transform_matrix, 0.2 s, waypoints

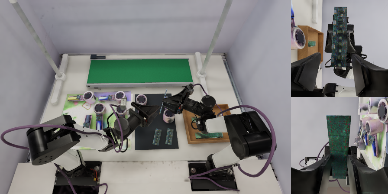R 278 -87 169, 45 89 -1, -2 0 -100, 28. L 231 -39 166, 77 -64 -4, 3 -3 100, 57. Camera -113 9 851, 52 0 -86, 2 -100 2
right matrix: 0.895 -0.022 0.446 0.278 -0.446 -0.004 0.895 -0.087 -0.018 -1.000 -0.014 0.169; gripper: 0.028
left matrix: 0.639 0.028 0.768 0.231 0.769 -0.026 -0.639 -0.039 0.002 0.999 -0.038 0.166; gripper: 0.057

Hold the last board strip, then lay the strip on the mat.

right matrix: 0.894 -0.025 0.446 0.278 -0.447 -0.006 0.895 -0.088 -0.020 -1.000 -0.016 0.168; gripper: 0.000
left matrix: 0.630 0.029 0.776 0.234 0.777 -0.010 -0.630 -0.052 -0.011 1.000 -0.028 0.172; gripper: 0.056
